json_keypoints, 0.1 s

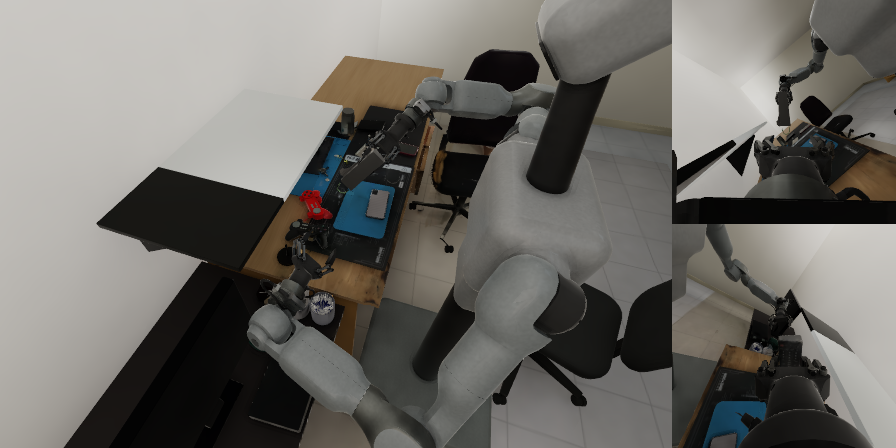R 393 -189 340, 42 78 -46, 81 -9 58, 48. L 442 52 256, -10 -100 1, -76 7 -64, 89. Camera 229 561 963, 22 -61 -76, -94 -33 0
{"right": {"points": [342.1, -282.7, 394.5, 365.1, -185.4, 319.9, 420.2, -191.8, 359.8]}, "left": {"points": [454.0, 171.9, 255.5, 400.9, 56.3, 221.3, 483.8, 48.7, 291.2]}}

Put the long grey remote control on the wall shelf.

{"right": {"points": [342.1, -282.5, 394.6, 382.3, -187.3, 332.4, 403.0, -189.6, 347.3]}, "left": {"points": [452.9, 174.0, 255.1, 400.0, 58.2, 220.6, 483.0, 50.9, 291.4]}}
